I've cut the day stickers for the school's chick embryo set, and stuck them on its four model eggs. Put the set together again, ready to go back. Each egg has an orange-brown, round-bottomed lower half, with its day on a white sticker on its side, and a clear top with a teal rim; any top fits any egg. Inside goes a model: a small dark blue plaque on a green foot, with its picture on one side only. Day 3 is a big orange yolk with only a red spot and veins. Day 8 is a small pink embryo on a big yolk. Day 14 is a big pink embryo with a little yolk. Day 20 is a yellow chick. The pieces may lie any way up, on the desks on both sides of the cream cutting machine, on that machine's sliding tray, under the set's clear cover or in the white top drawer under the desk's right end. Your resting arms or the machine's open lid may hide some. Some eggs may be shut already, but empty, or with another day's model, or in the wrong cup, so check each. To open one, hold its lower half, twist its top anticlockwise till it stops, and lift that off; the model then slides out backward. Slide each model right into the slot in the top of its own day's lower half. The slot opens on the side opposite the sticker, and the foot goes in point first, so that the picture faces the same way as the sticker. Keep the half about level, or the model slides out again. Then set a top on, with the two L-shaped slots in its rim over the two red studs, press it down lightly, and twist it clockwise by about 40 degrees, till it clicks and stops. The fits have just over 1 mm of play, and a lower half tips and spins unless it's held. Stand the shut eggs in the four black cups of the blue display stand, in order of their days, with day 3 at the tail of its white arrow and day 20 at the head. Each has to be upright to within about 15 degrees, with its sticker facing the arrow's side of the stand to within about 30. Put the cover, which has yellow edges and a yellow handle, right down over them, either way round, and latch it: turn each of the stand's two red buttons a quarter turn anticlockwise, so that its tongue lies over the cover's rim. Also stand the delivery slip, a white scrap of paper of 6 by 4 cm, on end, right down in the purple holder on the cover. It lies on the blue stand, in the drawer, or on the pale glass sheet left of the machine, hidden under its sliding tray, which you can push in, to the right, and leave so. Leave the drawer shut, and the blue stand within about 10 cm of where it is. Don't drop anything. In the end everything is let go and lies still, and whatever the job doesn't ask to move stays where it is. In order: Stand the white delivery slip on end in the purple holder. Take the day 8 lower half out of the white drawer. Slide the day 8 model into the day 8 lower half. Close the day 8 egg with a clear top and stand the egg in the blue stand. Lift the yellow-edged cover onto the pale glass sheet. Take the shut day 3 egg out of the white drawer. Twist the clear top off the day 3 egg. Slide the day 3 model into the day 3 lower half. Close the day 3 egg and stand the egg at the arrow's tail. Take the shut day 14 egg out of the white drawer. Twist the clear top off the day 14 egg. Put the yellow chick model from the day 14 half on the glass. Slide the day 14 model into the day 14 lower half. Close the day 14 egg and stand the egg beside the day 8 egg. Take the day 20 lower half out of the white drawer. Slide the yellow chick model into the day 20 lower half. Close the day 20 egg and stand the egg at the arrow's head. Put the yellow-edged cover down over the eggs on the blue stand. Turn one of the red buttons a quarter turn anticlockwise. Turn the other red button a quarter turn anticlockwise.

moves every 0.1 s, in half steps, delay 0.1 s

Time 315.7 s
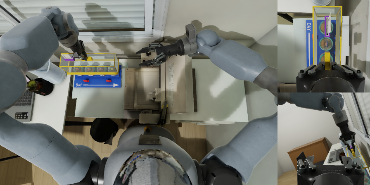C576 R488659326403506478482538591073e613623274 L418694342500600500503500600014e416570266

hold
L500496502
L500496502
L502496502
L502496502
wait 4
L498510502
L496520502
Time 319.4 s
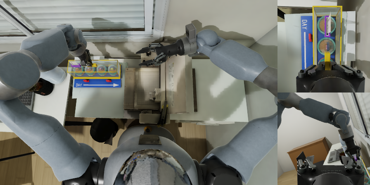C576 R488659326403506478482538591073e613623274 L417717342500600500503500600014e415580276

L500512502
L498512502
L498512502
L498514500
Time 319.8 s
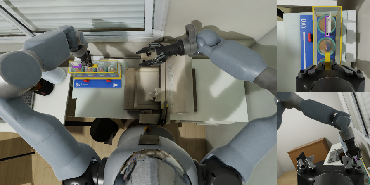C576 R488659326403506478482538591073e613623274 L417720342500600500503500600014e415581277

L500512500
L500508500
L500506500
L500500500
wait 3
L500500500500500500514
L500500500500500500511
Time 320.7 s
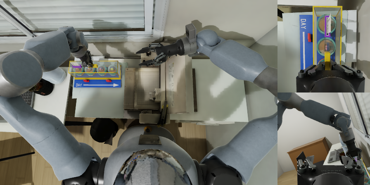C576 R488659326403506478482538591073e613623274 L417721343500600501503499600014e414582278

L500500500500500500509
hold
hold
hold
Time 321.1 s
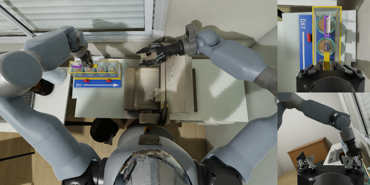C576 R488659326403506478482538591073e613623274 L417720343500600501503499600023e414581277

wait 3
L498476496
L498452496
L481454475506500500500
L467476450508500500500
L466492440504500498500
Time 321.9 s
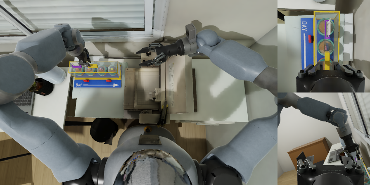C576 R488659326403506478482538591073e613623274 L415713341500600504503496600023e413577272

L471508444506500498500
L467522444508500498500
L468528436506500498500
L465532442506500498500
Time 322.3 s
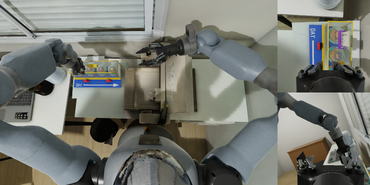C576 R488659326403506478482538591073e613623274 L407715330500600510503491600023e406573263

L463538448508500498500
L463540452508498500500
L479544477506498500500
L490544499506500498500
